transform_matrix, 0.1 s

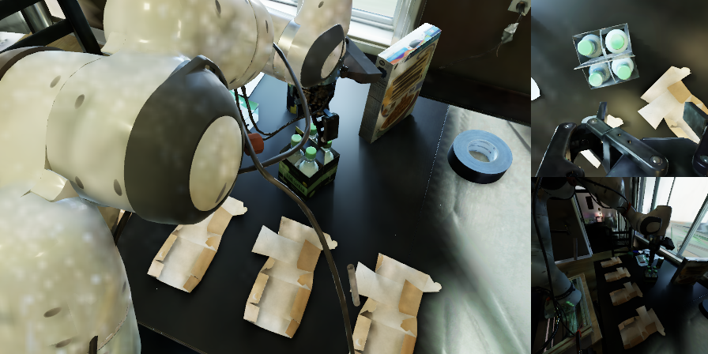R 617 -122 267, 1 -1 -100, -77 -64 0, 88. Camera 0 -175 955, 56 14 -81, 24 -97 0
matrix: 0.642 -0.767 0.013 0.617 -0.767 -0.642 -0.010 -0.122 0.015 -0.004 -1.000 0.267; gripper: 0.088

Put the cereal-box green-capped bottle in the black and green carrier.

matrix: 0.636 -0.772 0.014 0.619 -0.772 -0.636 -0.017 -0.124 0.022 0.000 -1.000 0.265
